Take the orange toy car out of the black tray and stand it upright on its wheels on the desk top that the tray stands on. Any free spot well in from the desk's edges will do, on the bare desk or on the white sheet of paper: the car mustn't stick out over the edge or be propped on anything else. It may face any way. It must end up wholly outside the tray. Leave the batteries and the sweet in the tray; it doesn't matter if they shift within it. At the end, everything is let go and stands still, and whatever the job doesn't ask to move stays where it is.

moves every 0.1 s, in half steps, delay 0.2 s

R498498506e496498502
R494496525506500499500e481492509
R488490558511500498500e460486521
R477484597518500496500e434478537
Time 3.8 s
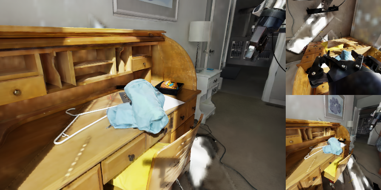C520 R597526406467594495435473429084e691427322

R469480635524498490500e403470556
R459484670529494487500e375470575
R448492696533490484500e352474596
R437506715534488483500e336484616
R426522727536484481500e327500634
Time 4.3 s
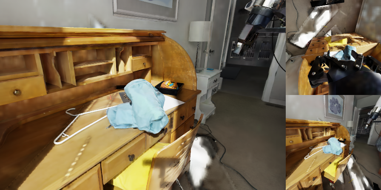C520 R593522423467594506434482427084e682425328

R414538733536482481500e326522651
R405556735534478483500e332544665
R400576731532476486500e344568673
R400592726531476488500e358590674
R403608714529476491500e375608671
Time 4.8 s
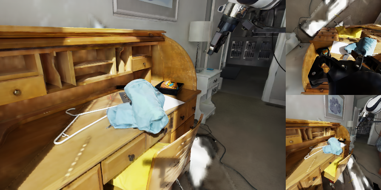C520 R580525459474593525440505420084e656426348

R408618700528476495500e394624665
R418622683526478499500e415634653
R430622666523480499500e434640640
R441614647520482502500e451638623
R451602627519484504500e465630603
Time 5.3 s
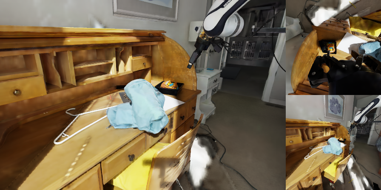C520 R565546491474589537451521416084e636442375

R462584608516488504500e478616585
R470564587514490505500e488594565
R477538567511492505500e493570547
R482512549508494503500e497544528
R486496534506494502500
